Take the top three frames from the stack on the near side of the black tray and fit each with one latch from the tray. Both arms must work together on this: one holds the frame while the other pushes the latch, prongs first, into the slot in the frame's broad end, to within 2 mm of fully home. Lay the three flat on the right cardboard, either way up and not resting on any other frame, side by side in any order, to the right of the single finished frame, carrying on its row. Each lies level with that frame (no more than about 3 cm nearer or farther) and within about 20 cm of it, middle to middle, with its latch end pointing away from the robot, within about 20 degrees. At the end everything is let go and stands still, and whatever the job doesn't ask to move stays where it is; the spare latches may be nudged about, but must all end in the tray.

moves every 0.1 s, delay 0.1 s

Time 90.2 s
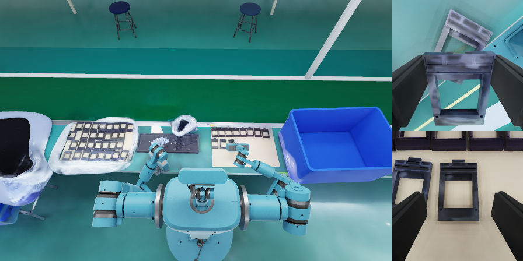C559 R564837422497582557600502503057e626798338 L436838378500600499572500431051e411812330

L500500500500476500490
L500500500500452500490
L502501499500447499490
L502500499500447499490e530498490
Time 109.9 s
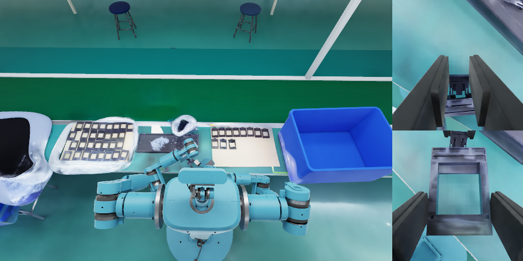C559 R493838380460582541572500569051e594801340 L480839395494599509579500562017e428795354

L501497501
L501497500
hold
L502500501
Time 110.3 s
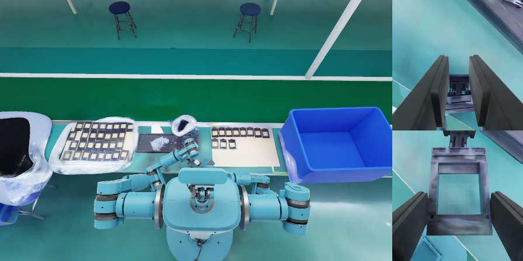C559 R494838380460582541572500569051e594801340 L481838395493599509579500562017e428795354

L503500501
L502500501
L502500501
L501501500500499500490
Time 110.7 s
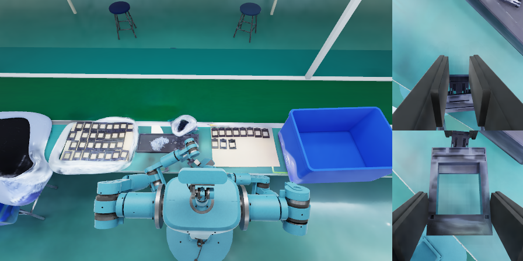C559 R494838380460582542572500569051e594801340 L481838395493599509579500562017e429795354

L501502499500498500490
L501501498499497498490
L500500497497496497490
L500500496497496498490
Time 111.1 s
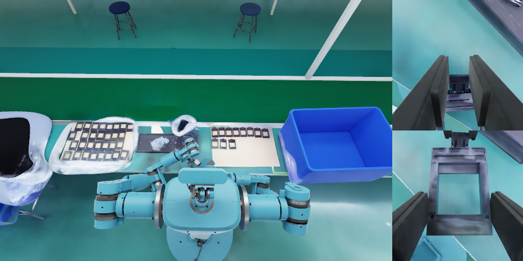C559 R494838381460582542572500569051e595801340 L481838395494600507577500564017e429795353

L501500497498497498490
L501500497498498498490
L501500498498498498490e495499504
L501501498498498498490e493498505
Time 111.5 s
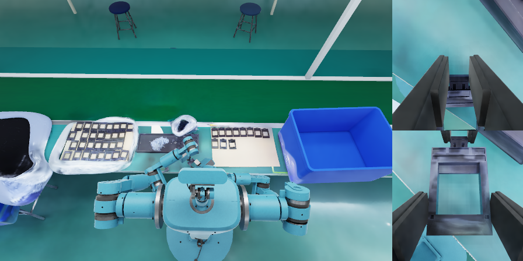C559 R494838380460582541572500569051e595801340 L482838394497600503574500568017e429796353

L500501498498498498490
L500500498498498498490
L501500498
L502501498
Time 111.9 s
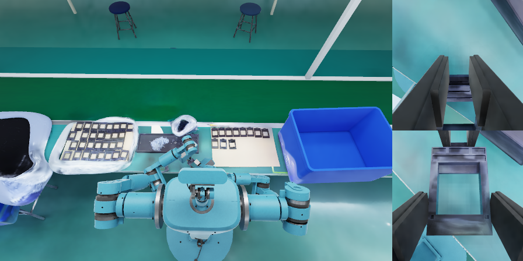C559 R494838381460582542572500569051e595801340 L483838393500600501572499569017e428795354

L502500498e495498504
L502500498499500499490e494498505
L501500499
L501500499
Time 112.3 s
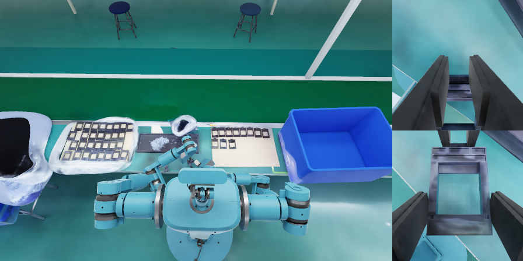C559 R493838380460582541572501570051e595801340 L483839392500600500571500570017e426795355

hold
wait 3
L500500499500500500514
L500500499500500500511
hold
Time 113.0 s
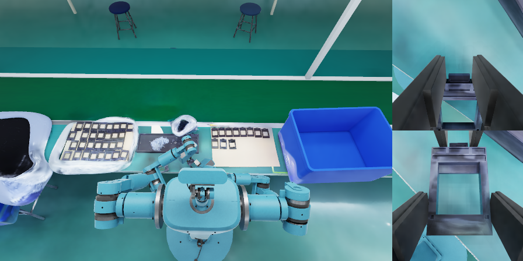C559 R493838380460582541572501569051e594801340 L483839392501600500571500570025e426795355

hold
hold
hold
L498496503500500500522
L495492505500500500522
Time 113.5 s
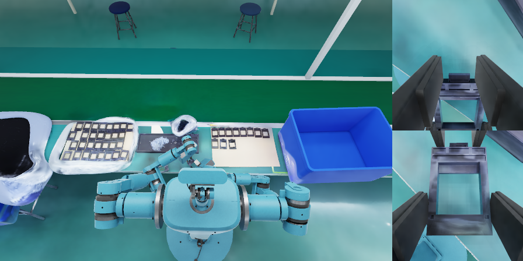C559 R493838380460582541572501570051e594801340 L483838392501600500572500570038e426795355

L494489506500500500527
L494489506500500500516
L496489505500500500506
L497491504e493493509
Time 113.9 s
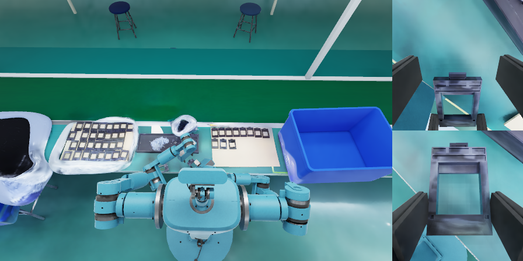C559 R493838380460582541572501570051e594801340 L481834394501600499572500570065e426793357

R499484500 L494475507e494486517
R499468501 L490458512
R497477501 L495472509
R498493501 L500492503
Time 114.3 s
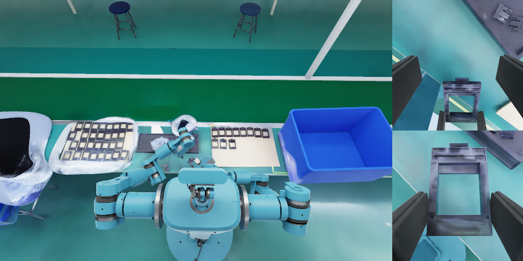C559 R494831381460582541572500569051e593799342 L478823397501600499572500570065e425788363

hold
hold
R515505512499504500490e510501500
R555517544497517500490e536504496
R607529576497531500490e566505490
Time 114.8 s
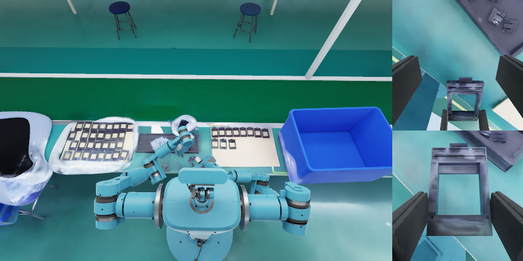C559 R499832385462582543576501565051e597799342 L478822398501600500572499570065e425787364

R650531588498539500490e585502483
R597518551499524499490e552499488
R601511542501523499490e549495485
R627506547503528499490e560492480
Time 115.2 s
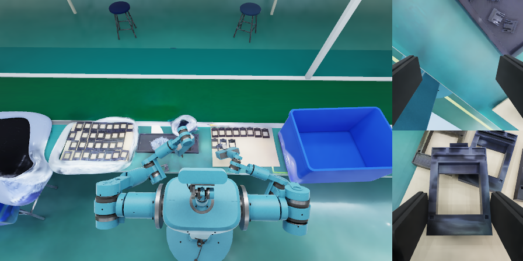C559 R547841413483583553597503526052e622799337 L478822398501600500572499570065e425787364

R607502533502522498490e547491483
R542500511501508499490e518496493
R508500502
hold
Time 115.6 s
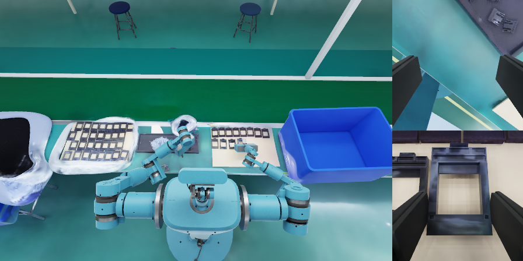C559 R580842423498582557600501502051e637797331 L478822398501600500572499570065e425787364

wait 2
R501501500
R501502500
R501503500
R501503500
R501502500
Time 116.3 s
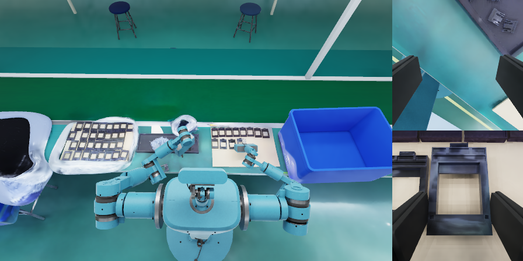C559 R580843423498582557600501502051e637797331 L478822398501600500572499570065e425787364

R502502501
R502502501
R502502500
R501502500
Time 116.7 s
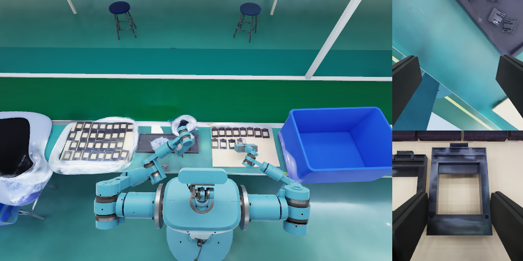C559 R580843423498582557600501502051e637797331 L478822398501600500572499570065e425787364

R501503500
R502503500
R502503500
R501502500
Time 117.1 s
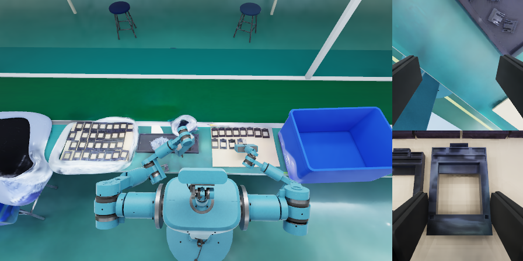C559 R580844423498582557600501502051e637797330 L478822398501600500572499570065e425787364

hold
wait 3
R499502500
R497503500
R499504500
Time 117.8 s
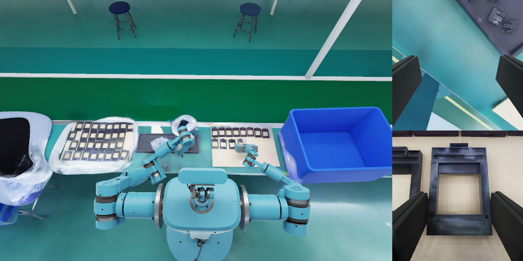C559 R581845423498582557600501502051e637798330 L478822398501600500572499570065e425787364

R502505500
R500503501
R496501501
R496501500
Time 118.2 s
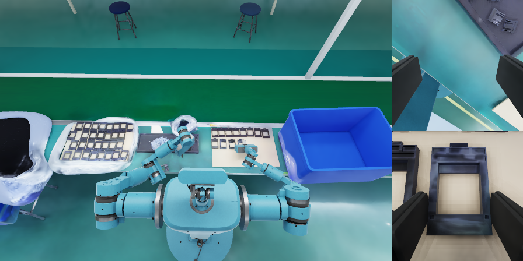C559 R581847423498582557600501502051e637798329 L478822398501600500572499570065e425787364

R497502498
R499502499500500500514
R500501500500500500505
hold
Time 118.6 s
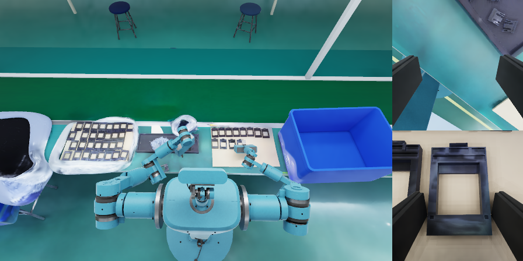C559 R580847423498582558600501502058e637798330 L478822398501600500572499570065e425787364

hold
hold
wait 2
R501494501
R503487502
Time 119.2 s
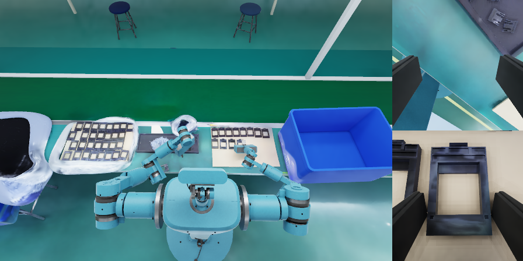C559 R580847423498582557600501502057e637798330 L478822398501600500572499570065e425787364

R503475498
R503466493
R501479496
R500494500
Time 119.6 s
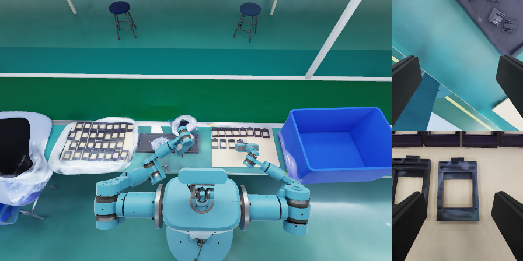C559 R580837421498582557600501503057e638796332 L478822398501600500572499570065e425787364

hold
hold
hold
hold
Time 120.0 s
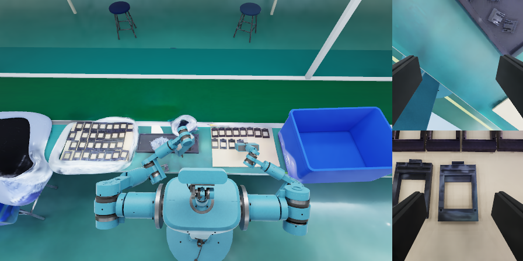C559 R580836421498582558600501503057e638796332 L478822398501600500572499570065e425787364

hold
hold
hold
hold
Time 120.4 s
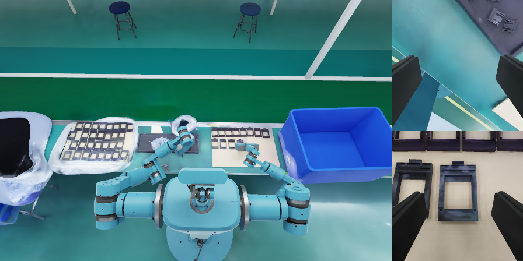C559 R580836421498582558600501503057e638796332 L478822398501600500572499570065e425787364

hold
hold
hold
hold
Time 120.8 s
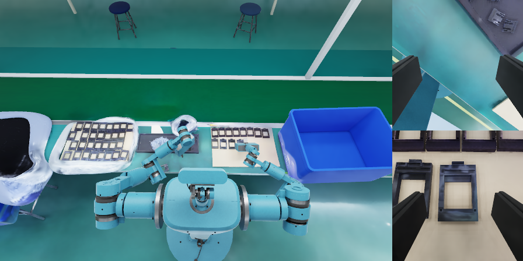C559 R580836421498582558600501503057e638796332 L478822398501600500572499570065e425787364

done
